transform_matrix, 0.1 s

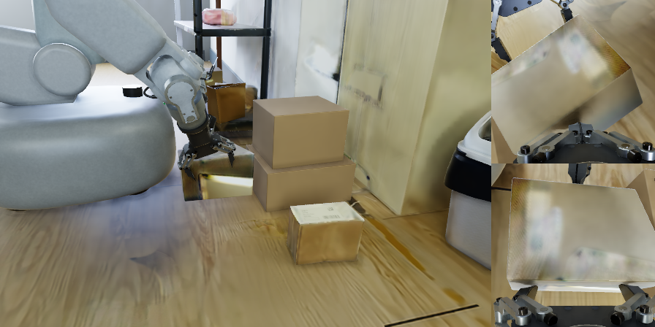R 290 -347 129, 28 36 -89, 96 -5 29, 97. L 299 -216 125, 7 -68 -73, -79 40 -46, 0. Camera 159 -1120 507, 25 88 -41, 96 -27 1
right matrix: -0.062 0.957 0.284 0.290 0.931 -0.048 0.363 -0.347 0.360 0.287 -0.887 0.129; gripper: 0.097
left matrix: -0.605 -0.793 0.068 0.299 -0.607 0.404 -0.684 -0.216 0.515 -0.456 -0.726 0.125; gripper: 0.000

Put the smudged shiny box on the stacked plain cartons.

right matrix: -0.080 0.955 0.285 0.278 0.916 -0.042 0.399 -0.339 0.393 0.293 -0.871 0.174
left matrix: -0.638 -0.764 0.099 0.286 -0.583 0.394 -0.710 -0.228 0.504 -0.511 -0.697 0.179
